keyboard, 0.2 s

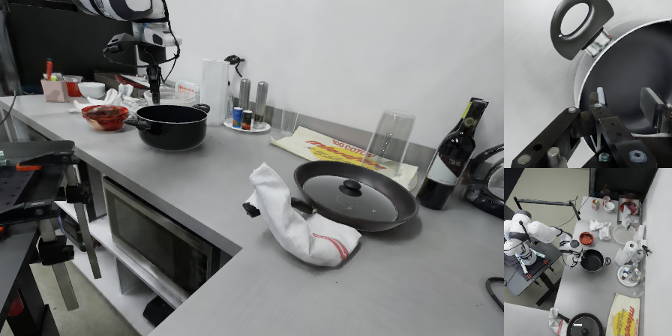R -282 185 814, -2 99 16, -29 -16 94, 39. Camera 360, 5 43 90, 99 -12 0

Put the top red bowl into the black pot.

> a25 w10 i4 q3 j1 z20
